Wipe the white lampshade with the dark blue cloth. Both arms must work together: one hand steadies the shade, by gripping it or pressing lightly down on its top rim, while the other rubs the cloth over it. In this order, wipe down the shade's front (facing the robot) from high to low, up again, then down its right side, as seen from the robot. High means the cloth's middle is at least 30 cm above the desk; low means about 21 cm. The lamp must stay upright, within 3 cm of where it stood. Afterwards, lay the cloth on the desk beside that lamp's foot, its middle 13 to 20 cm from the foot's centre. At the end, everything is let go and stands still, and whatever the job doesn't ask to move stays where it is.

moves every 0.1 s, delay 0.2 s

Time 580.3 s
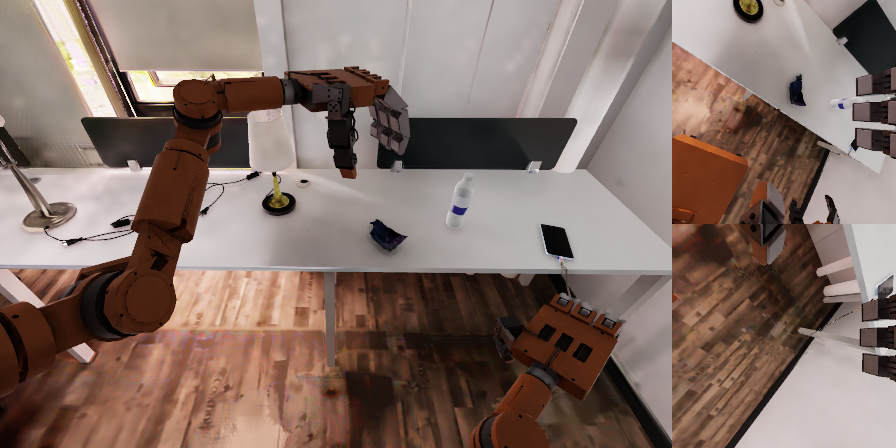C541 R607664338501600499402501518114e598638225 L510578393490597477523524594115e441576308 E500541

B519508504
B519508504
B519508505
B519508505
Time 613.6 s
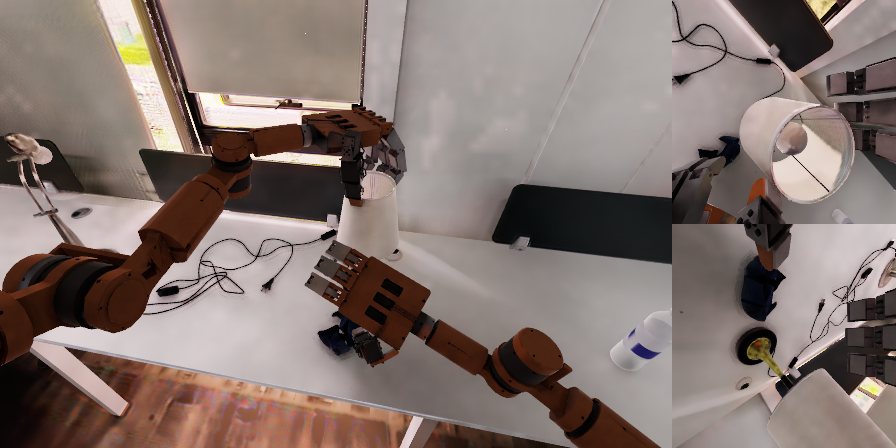C541 R503656344506597525510525404102e621635258 L511604396491597478522524595080e426581306 E500541

R493524492485500503500
R496515496492500501500
R497507497495500501500
hold
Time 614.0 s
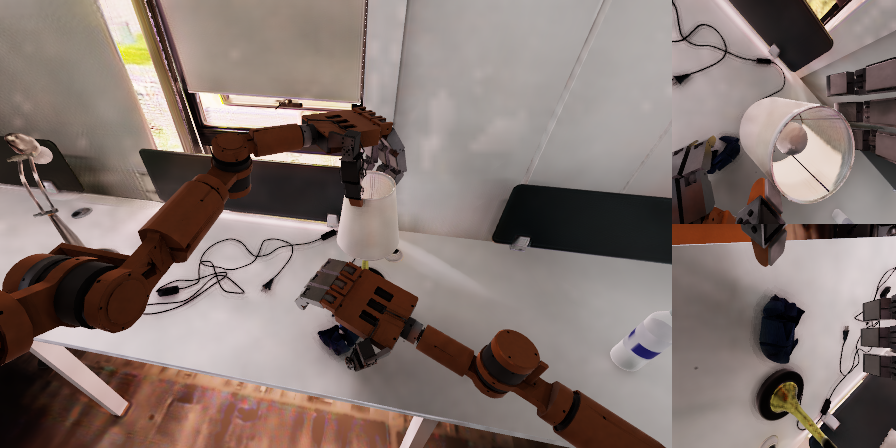C541 R501667340501600502509501400114e621633263 L511604396491597478522524595080e426581306 E500541

hold
hold
hold
R501503501
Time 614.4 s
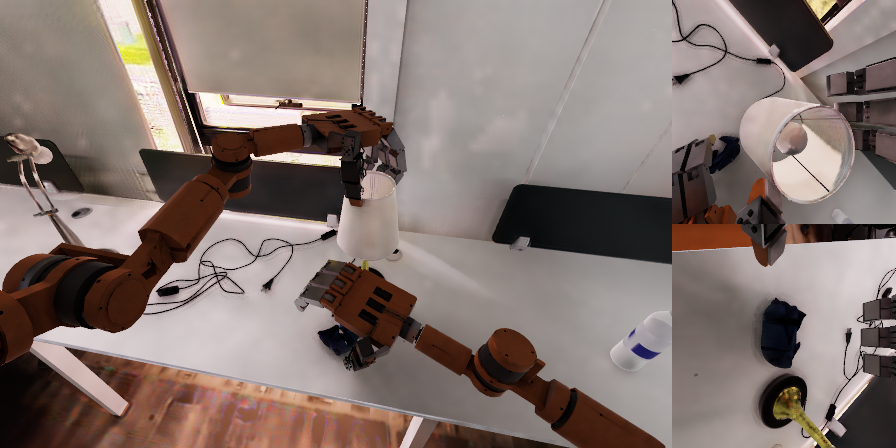C541 R501668341501600500508500400114e621633263 L511604396491597478522524595080e426581306 E500541

R502506503
R504513507500498500495
R506518510500497500495
R506523511500497500500
R504523511500497501500
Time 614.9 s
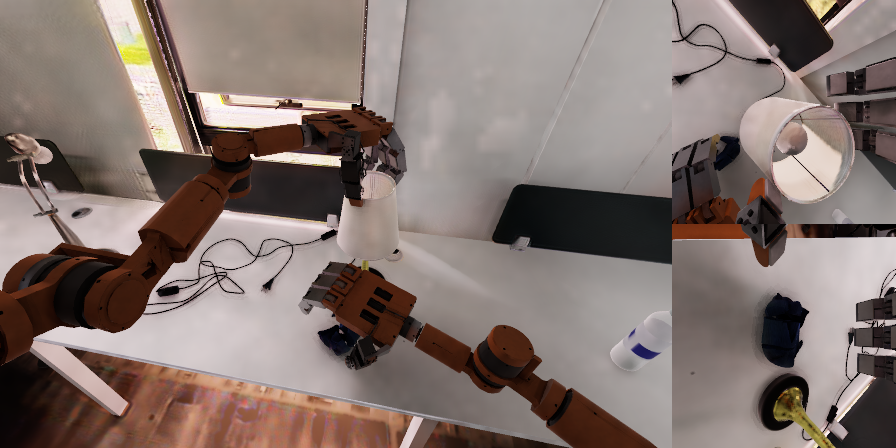C541 R503673344502600501510501401110e617635261 L511604396491597478522524595080e426581306 E500541

R503522509
R501520508
R500517506
R500514504
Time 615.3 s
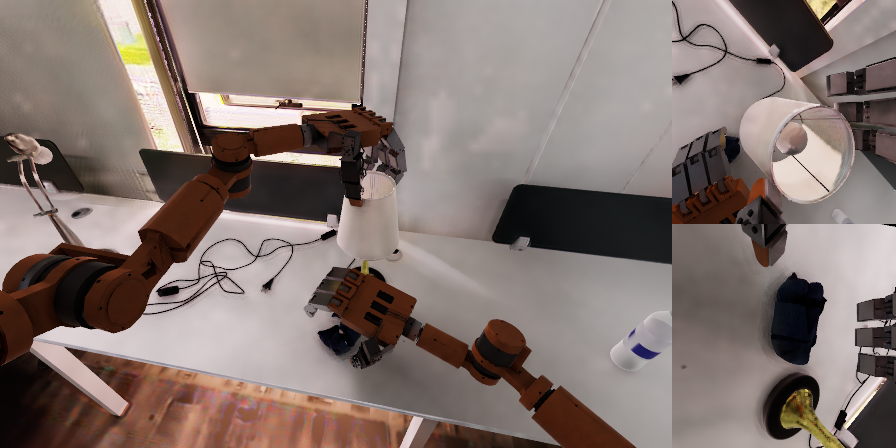C541 R504682348501600501513501401109e610637260 L511604396491597478522524595080e426581306 E500541

R500509503
R500506502
R500503501
hold
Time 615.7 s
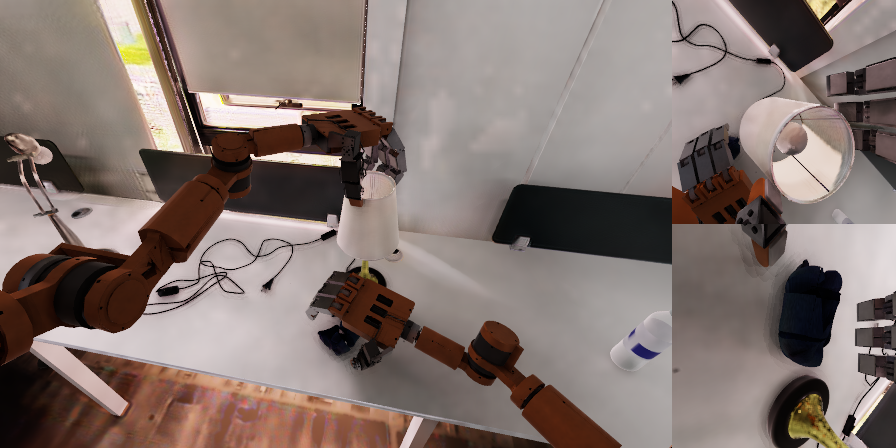C541 R505687350501600501513501401109e607637260 L511604396491597478522524595080e426581306 E500541

hold
hold
R500501500500500500491
R499502501500500500491
R499504502500500500486
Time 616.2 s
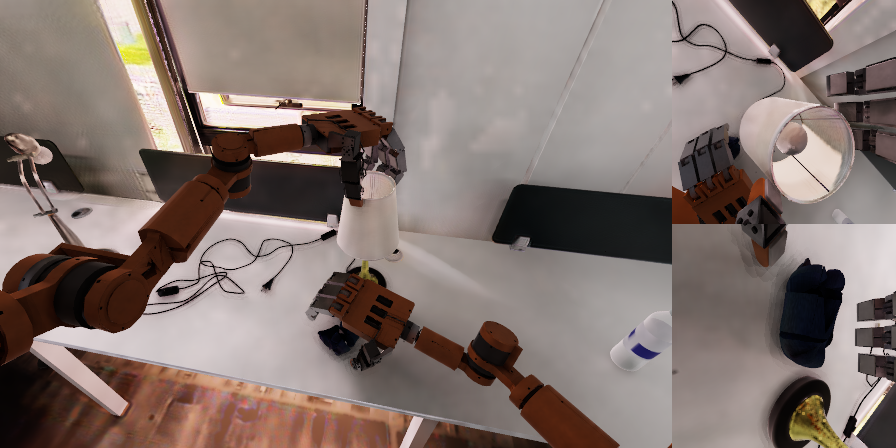C541 R504687350501600501513500401099e606637260 L511604396491597478522524595080e426581306 E500541

R499504503500499500483
R500504504500500500488
R499502504500500500484
R499501502500500500491
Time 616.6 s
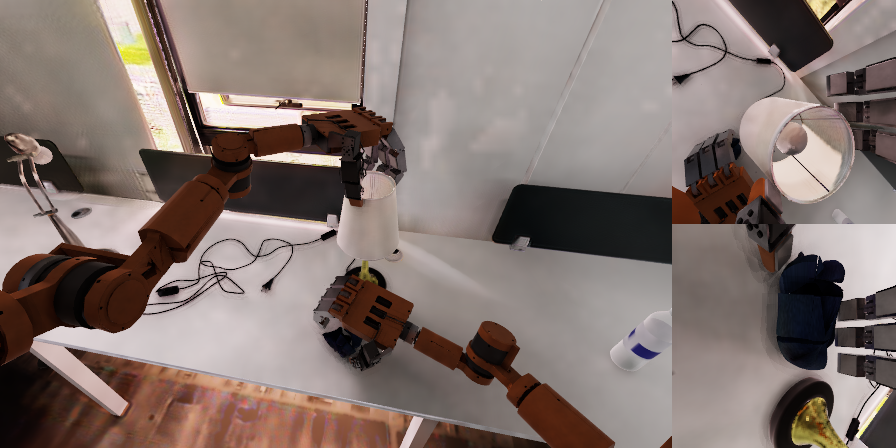C541 R504689351501600501514501401066e605637261 L511604396491597478522524595080e426581306 E500541

R499500500500500500486
R500501500
hold
hold
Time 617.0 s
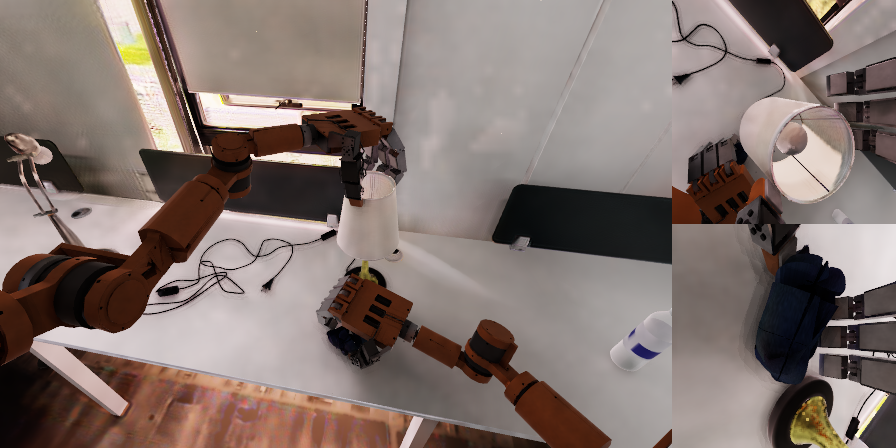C541 R504689351501600500513500401056e604637262 L511604396491597478522524595080e426581306 E500541

hold
hold
R500500500500500500487
R500500500500500500487
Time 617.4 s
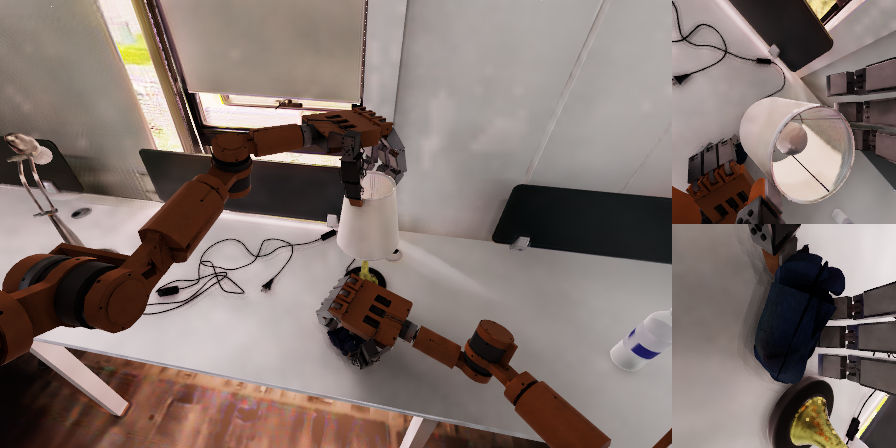C541 R504690351501600500513500401057e604637262 L511604396491597478522524595080e426581306 E500541

hold
hold
hold
hold
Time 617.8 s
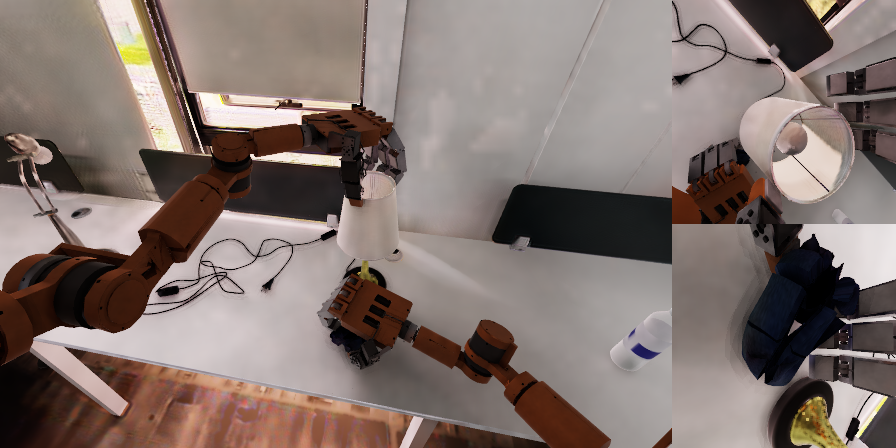C541 R504690351501600500513500401044e604637262 L511604396491597478522524595080e426581306 E500541

hold
hold
hold
hold
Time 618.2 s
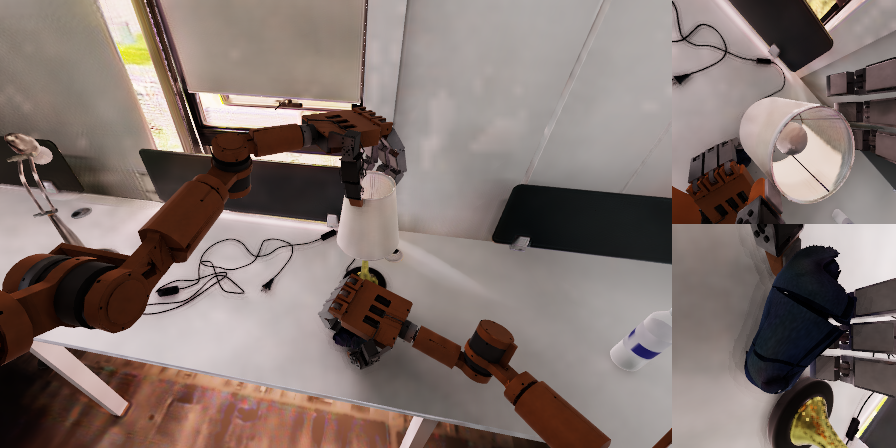C541 R504690351501600500513500401043e604637262 L511604396491597478522524595080e426581306 E500541

hold
hold
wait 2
R500500499500500500486
R500500498500500500486
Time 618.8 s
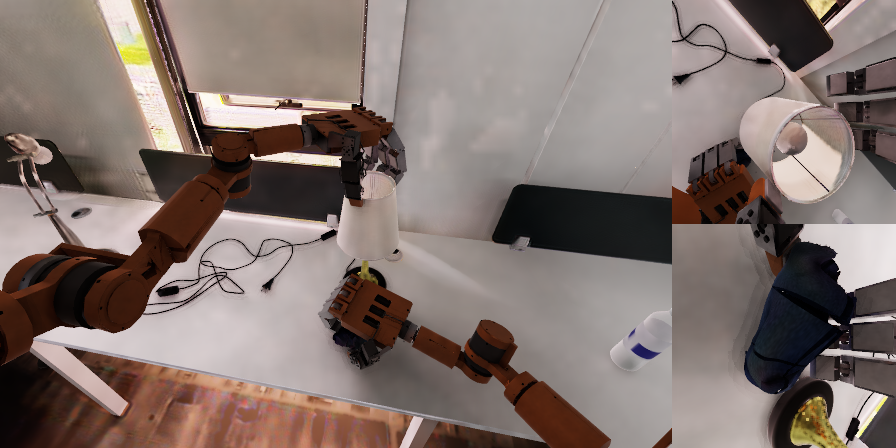C541 R504690351501600500513500401043e604637262 L511604396491597478522524595080e426581306 E500541

hold
hold
hold
hold
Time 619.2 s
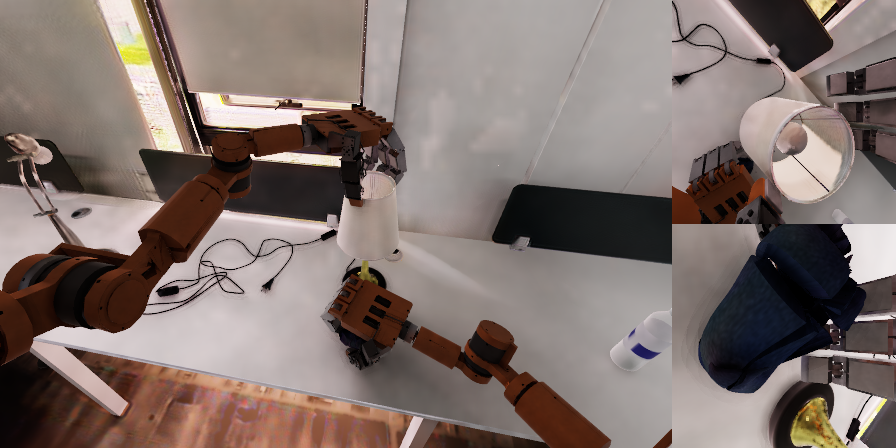C541 R504690351501600500513500401030e604637262 L511604396491597478522524595080e426581306 E500541

hold
hold
hold
hold
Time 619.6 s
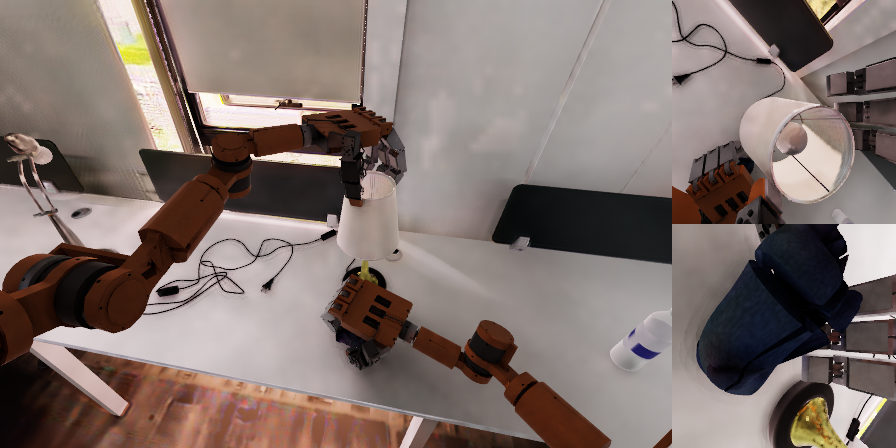C541 R504690351501600500513500401029e604637261 L511604396491597478522524595080e426581306 E500541

hold
R502500498
R504500496
R510500493
R515500491500501500500
R523501490500504500500
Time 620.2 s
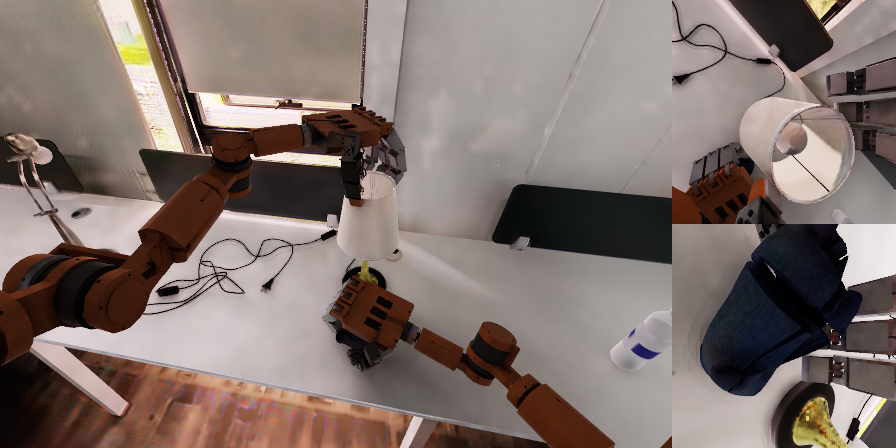C541 R506690349501600501514500401029e607637259 L511604396491597478522524595080e426581306 E500541

R529501489500506500500
R535501490500508500500
R538501492500510500500
R539502493499511500500
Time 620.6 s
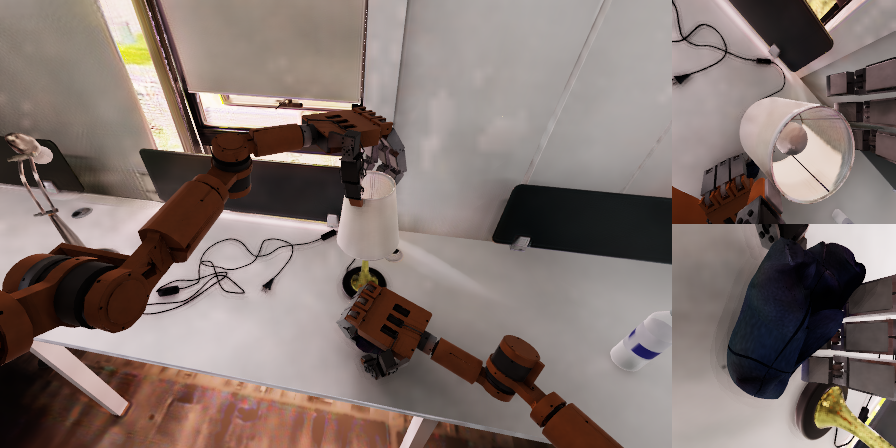C541 R517689345501600501506501400029e614638250 L511604396491597478522524595080e426581306 E500541

R539501492499510500500
R539501492500510500500
R539501493500510500500
R538501492499510500500
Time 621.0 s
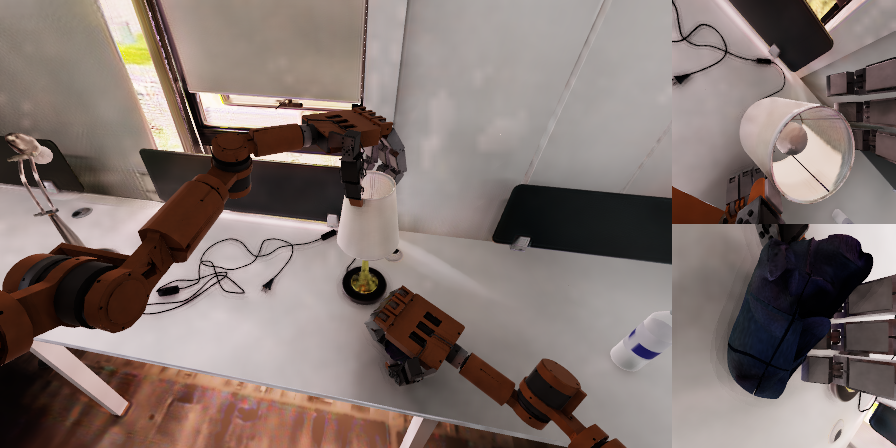C541 R533689342501600501491501400029e620638236 L511604396491597478522524595080e426581306 E500541

R538501493499510500500
R538501492500510500500e499497467
R539501492500511500500e497496467
R535501492499510500500
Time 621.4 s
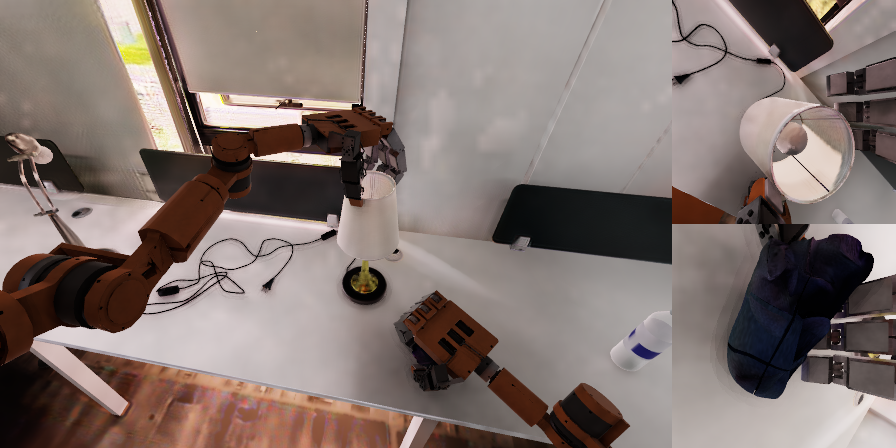C541 R550690340501600500476500403029e623637224 L511604396491597478522524595080e426581306 E500541

R531500493499508501500
R523501495500506500511
R517501496500505500511
R508500497500503500515
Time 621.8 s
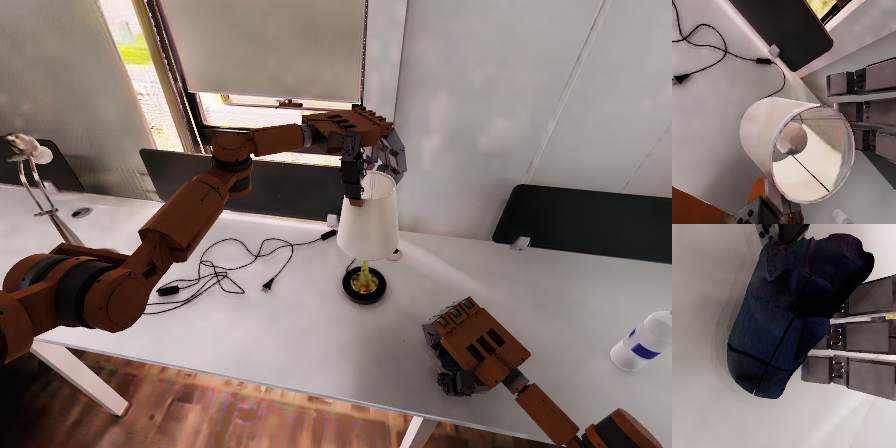C541 R563690337502600500464500407038e622635215 L512604396491597478522524595080e426581306 E500541

R502500497500501500512
R500500498500500500516
R499500498500500500512
R499499497500500500519
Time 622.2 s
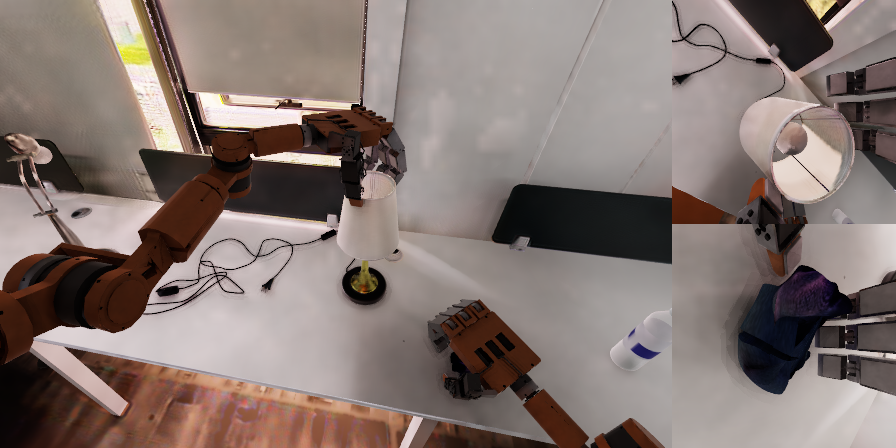C541 R564690336502600500462500407062e622635212 L512604396491597478522524595080e426581306 E500541

R499498497500500500514
R498498496500500500521
R498498495500500500515
R498498496500500500521
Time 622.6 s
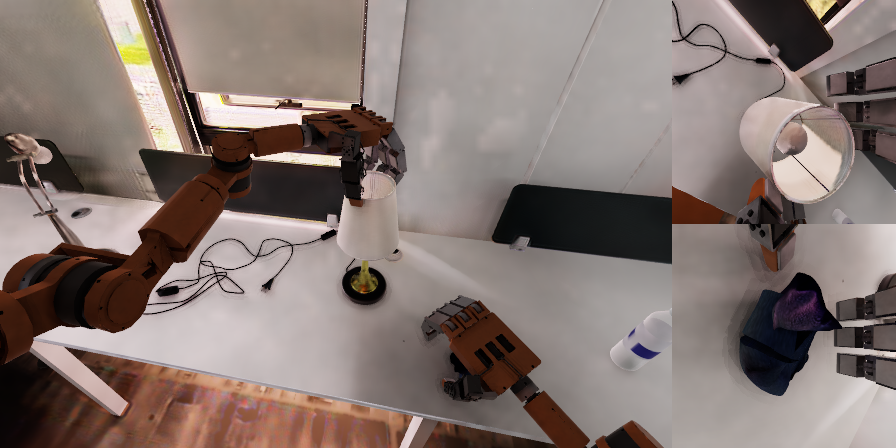C541 R564689334502600500462500407093e622634210 L512604396491597478522524595080e426581306 E500541

R499498496500500500515
R499498497500500500505
R499499498
hold
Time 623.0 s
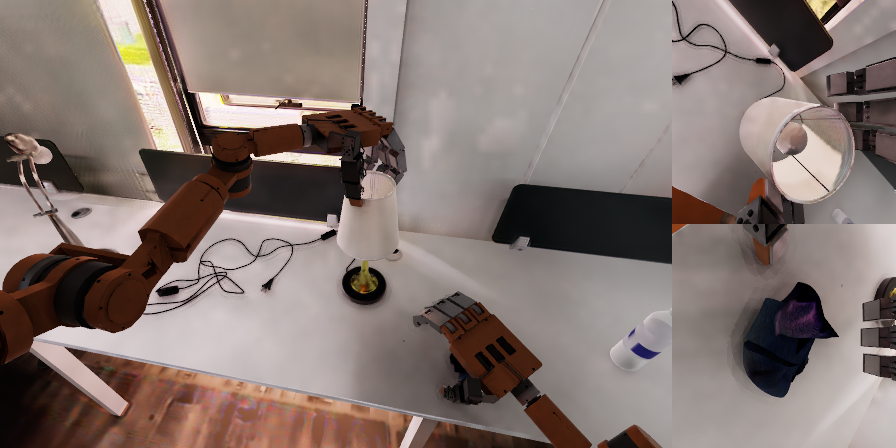C541 R563688333501600500462500407114e622634209 L512604396491597478522524595080e426581306 E500541

hold
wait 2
R500495500
R500490500
R500480499
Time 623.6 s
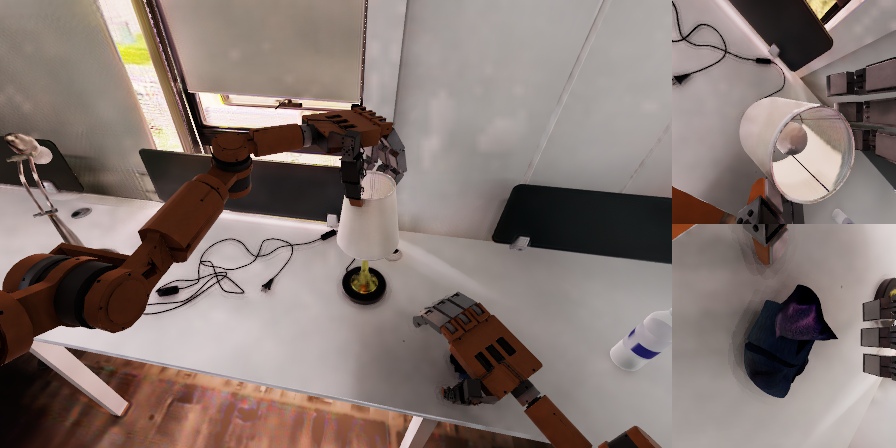C541 R563687333502600500462501407114e623633209 L512604396491597478522524595080e426581306 E500541

R501471499
R502464498
R503461497
R511467494
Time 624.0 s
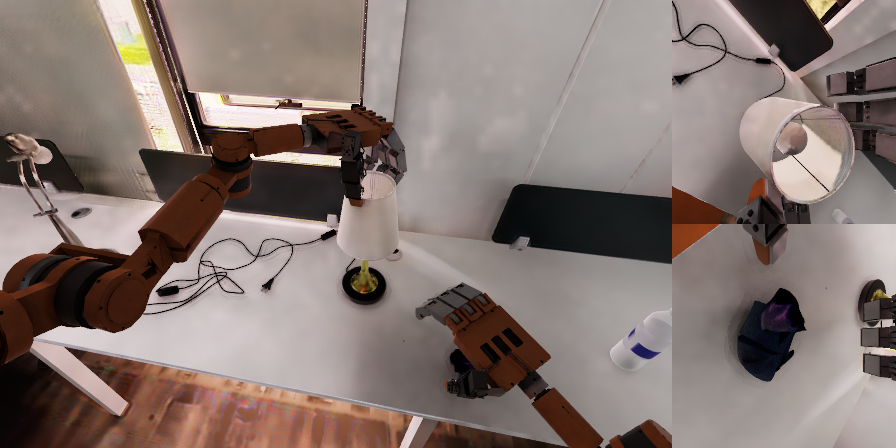C541 R563676333501600500462501408114e630630208 L512604396491597478522524595080e426581306 E500541

R518474491
R528483486
R534490482
R533494482
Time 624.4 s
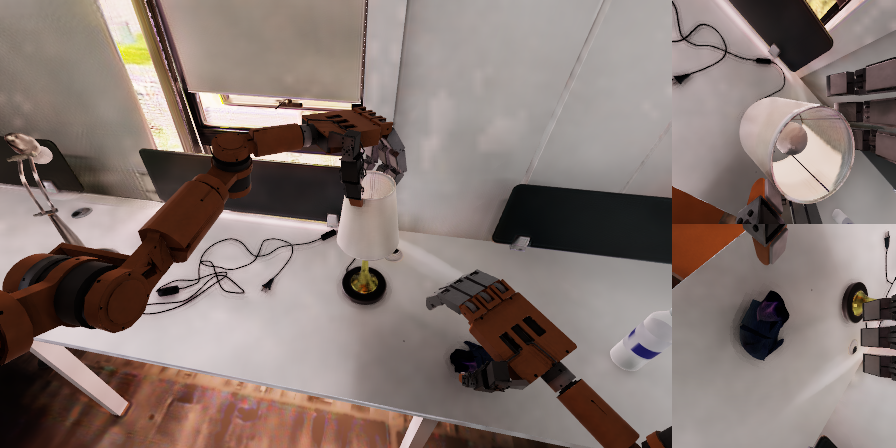C541 R570664329502600500462501408114e640624205 L511604396491597478522524595080e426581306 E500541

R530496484
R521497488
R514498492
R506500497
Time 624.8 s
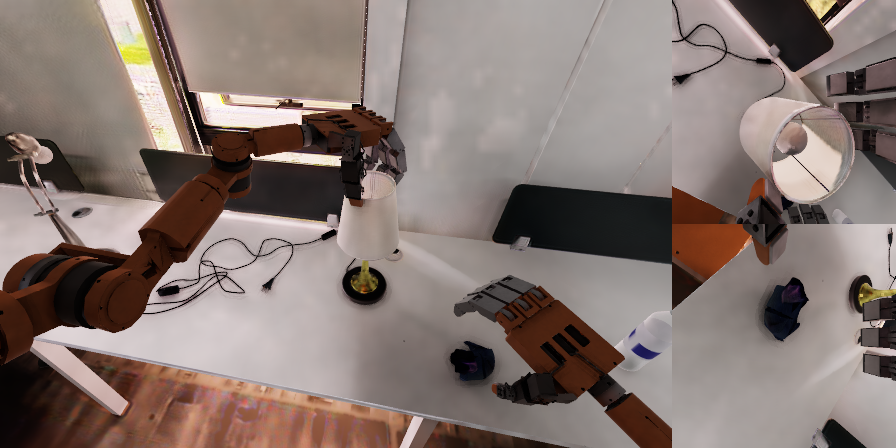C541 R582662323502600500461501408114e644617197 L512604396491597478522524595080e426581306 E500541

R501500499
hold
hold
R500502500502499501500
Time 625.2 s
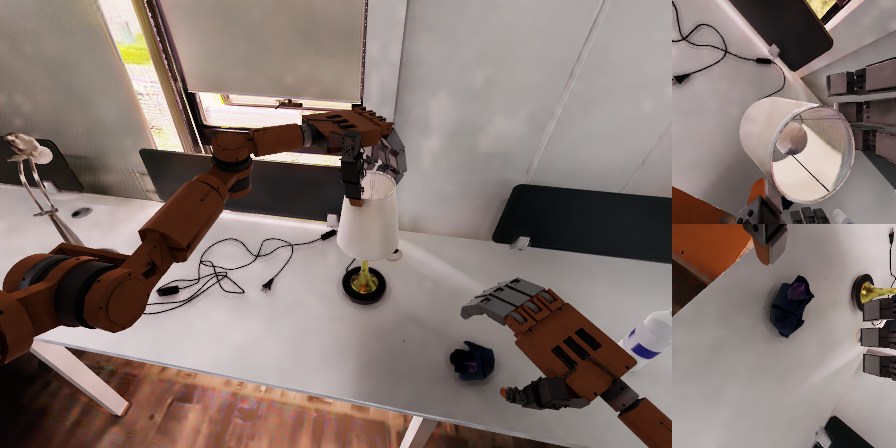C541 R584662322502600500462500408114e643616195 L512604396491597478522524595080e426581306 E500541

R501504501504499501500
R501508502509498501492
R500512504513496501492
R499515504516495502494
R499515505519495502492
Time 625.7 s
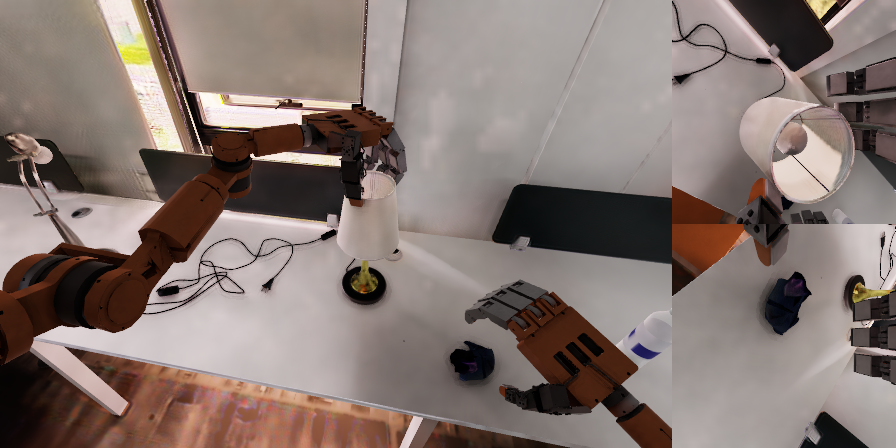C541 R584665323500599512465512407107e636620196 L512604396491597478522524595080e426581306 E500541

R500517506518496502494
R498516506516496503491
R499517507511497502500
R498516507508498501500
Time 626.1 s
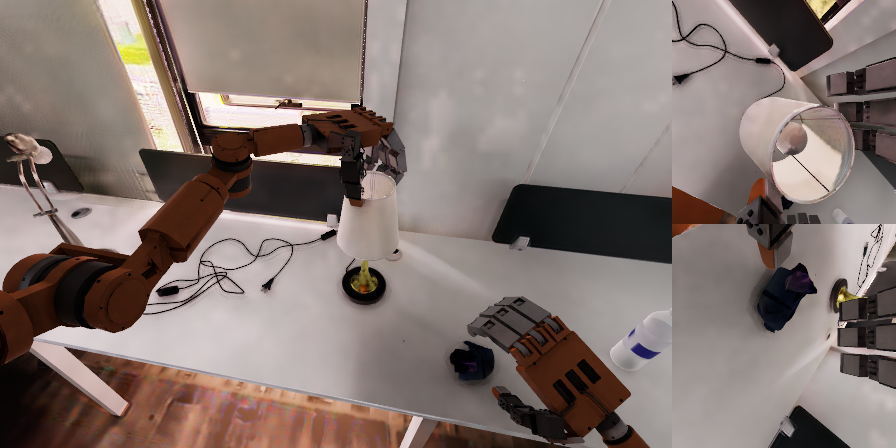C541 R584672325497593537471535411091e626629202 L512604396491597478522524595080e426581306 E500541

R499516506504499500494
R498514505501499501494
R499510504
R499506503
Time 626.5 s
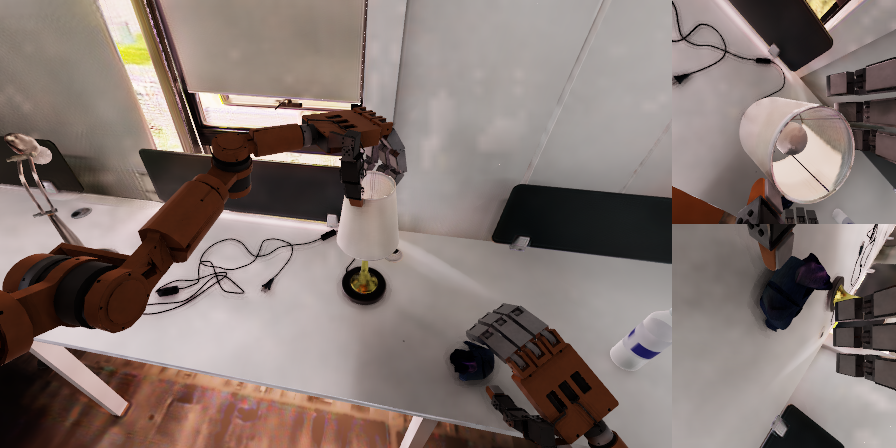C541 R584679327495590543472540413085e623634210 L512604396491597478522524595080e426581306 E500541

R500502501
hold
hold
hold
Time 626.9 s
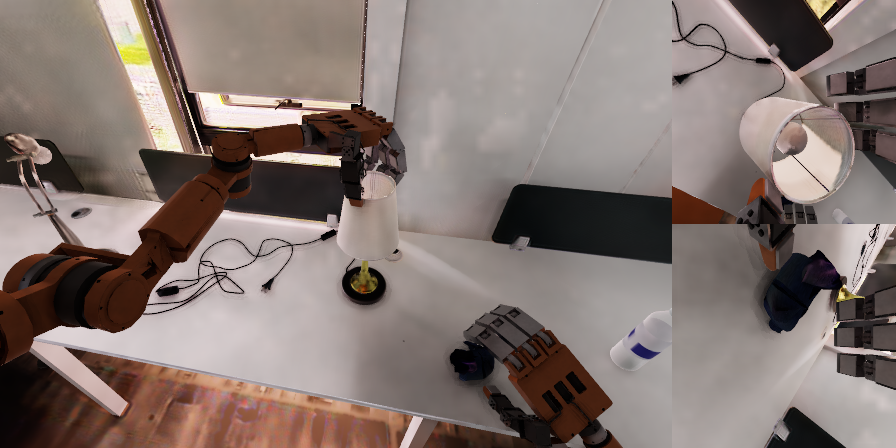C541 R584680328495590543472540413085e622635213 L512604396491597478522524595080e426581306 E500541

R499502501
R499503502
R498506503
R497508504
R496510506
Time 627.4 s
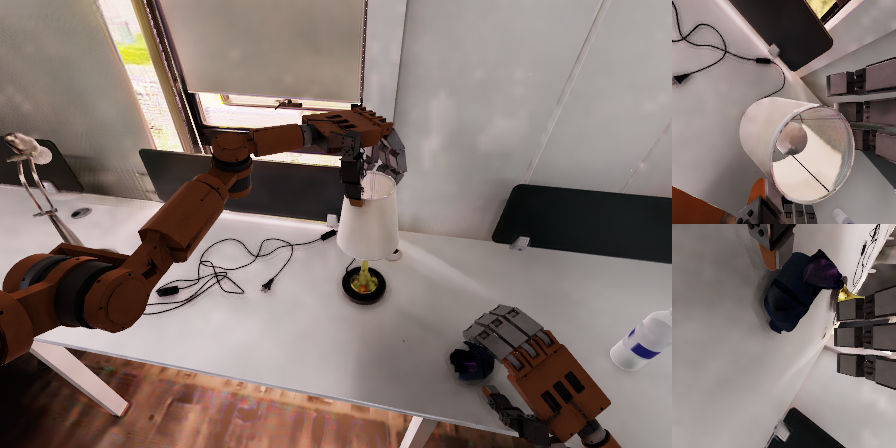C541 R583682329495590543472540413085e621635214 L512604396491597478522524595080e426581306 E500541

R496510507
R496509505
R497507504
R498504503500500500489
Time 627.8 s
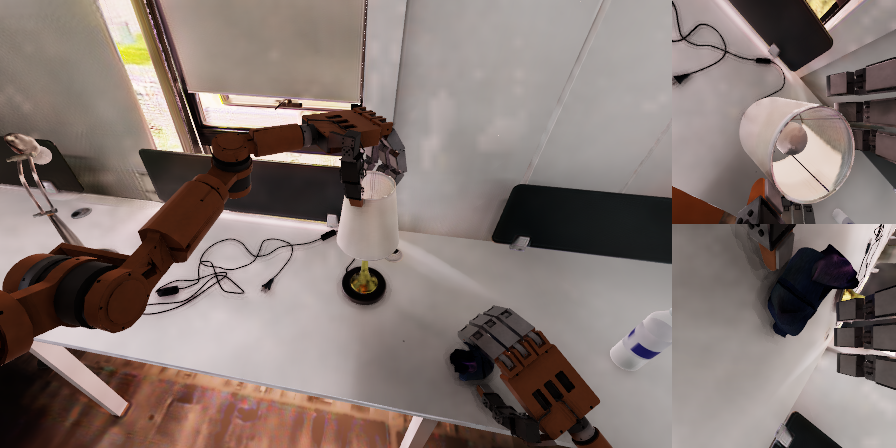C541 R582686331495590543472540413085e620636218 L512604396491597478522524595080e426581306 E500541

R499502502500500500489
R500501500500500500490
R500500500500500500487
hold
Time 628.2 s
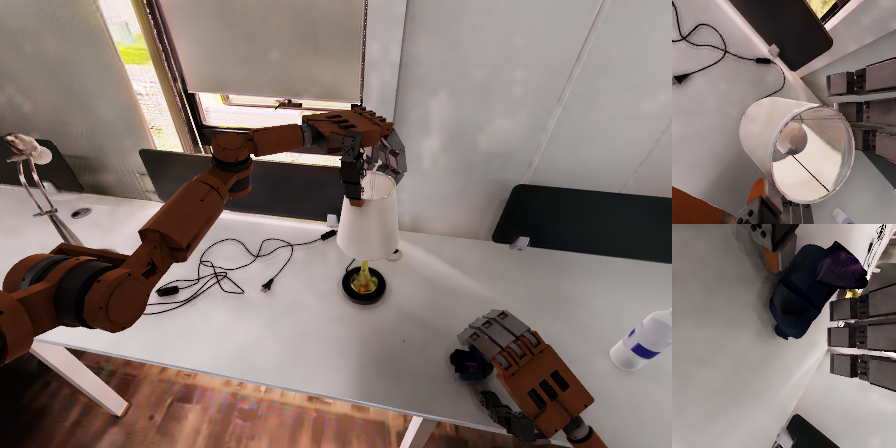C541 R581687332495590543472540413059e619637220 L512604396491597478522524595080e426581306 E500541

hold
hold
hold
hold
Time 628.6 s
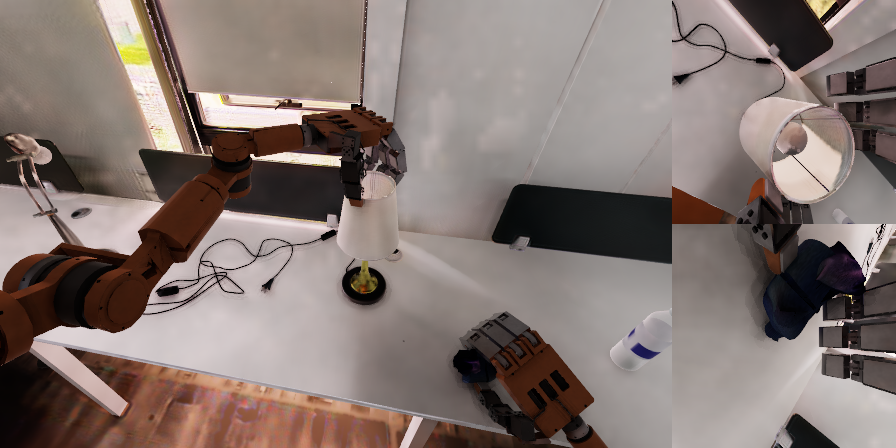C541 R581687332495590543472540413062e619637220 L512604396491597478522524595080e426581306 E500541

hold
R500500500500500500484
R499500500500500500484
hold
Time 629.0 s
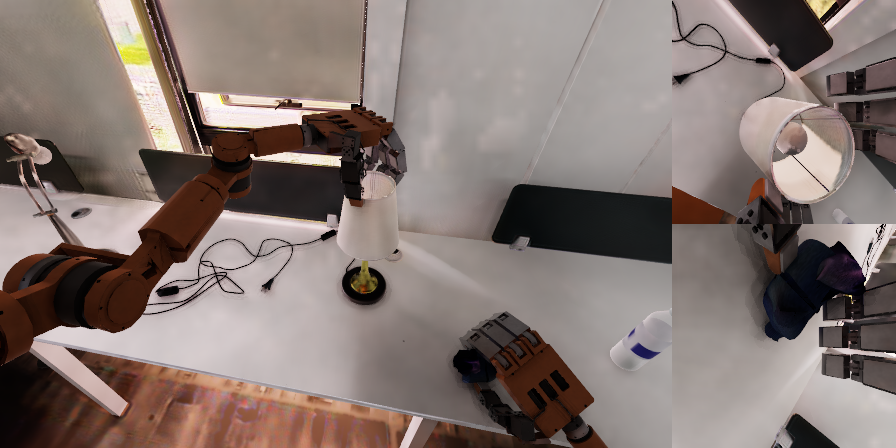C541 R581687332494590544472541413045e619637220 L512604396491597478522524595080e426581306 E500541

hold
hold
hold
hold
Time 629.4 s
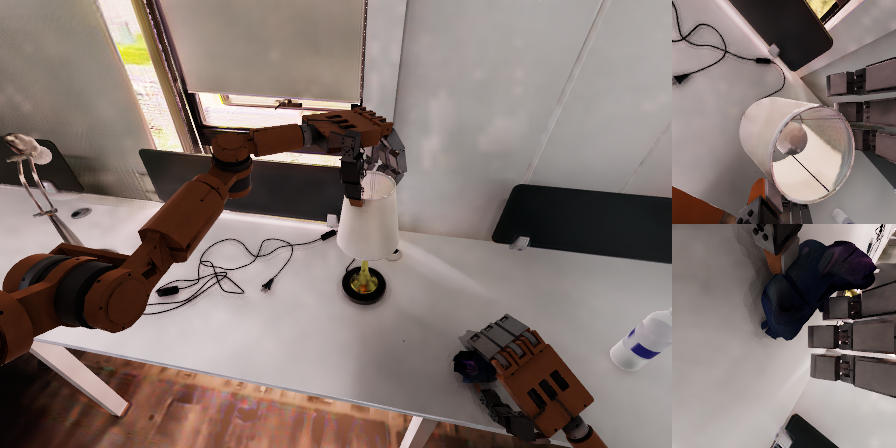C541 R581687332494590543472540413046e619637220 L512604396491597478522524595080e426581306 E500541

hold
hold
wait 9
R500498500
R501496500
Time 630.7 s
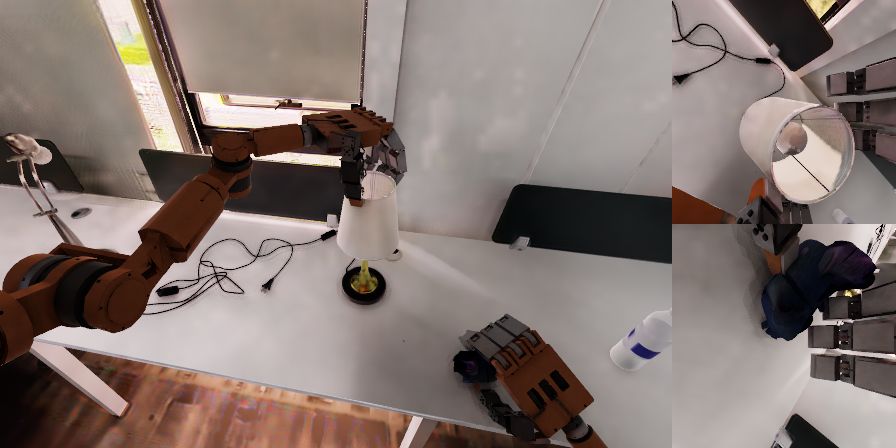C541 R581687332494590543472540413046e619637220 L512604396491597478522524595080e426581306 E500541

R500492499
R500489500
R500488499
R501488500
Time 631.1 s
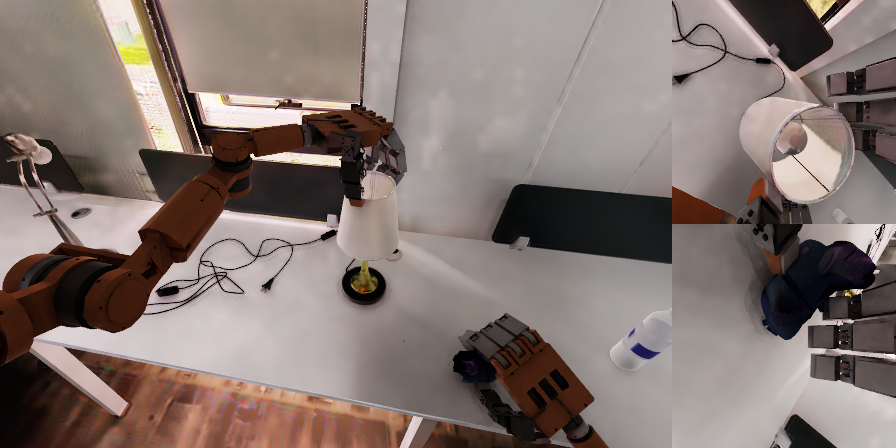C541 R580685331495590543473540412046e619636218 L512604396491597478522524595080e426581306 E500541

R500491500
R500494500
R500497500
hold
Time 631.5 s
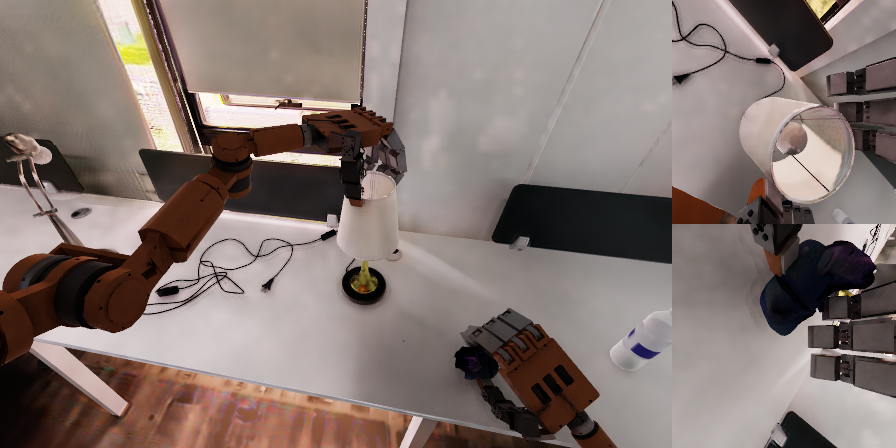C541 R581681332495590543473540413046e620636215 L512604396491597478522524595080e426581306 E500541

hold
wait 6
R500497499
R500493499
R498484499
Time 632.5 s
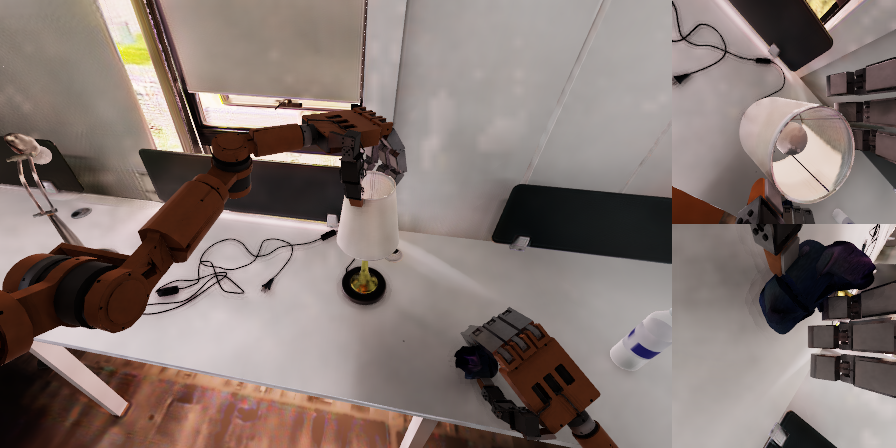C541 R581680331495590543473540413046e621635214 L512604396491597478522524595080e426581306 E500541

R497478499498501500500
R491472501494502500500
R485469504492502499500
R477467509488503499500
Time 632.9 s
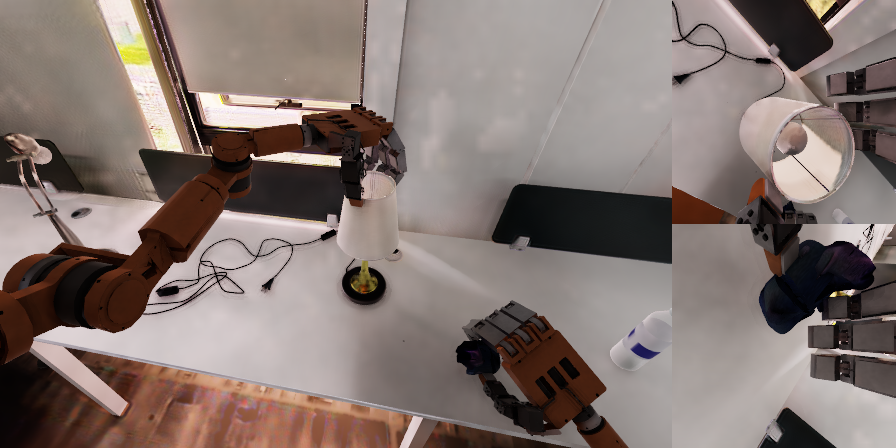C541 R579671332495592539471536411046e623633209 L512604396491597478522524595080e426581306 E500541

R473467513485505500500
R471467514486505500500
R470469514487504499500
R471469515495502497500
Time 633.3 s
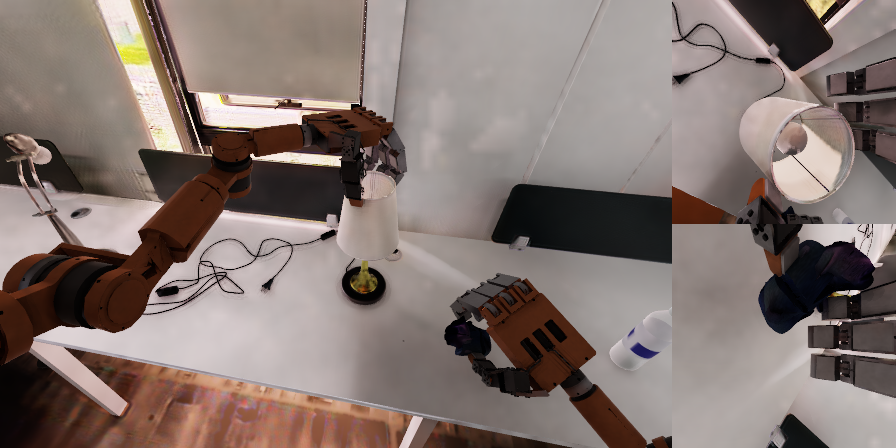C541 R568658336496598520466518408046e628631207 L512604396491597478522524594080e426581306 E500541

R473470516503500496500
R472472514513497496500
R473472514522495496500
R470473512525493497500e446519501
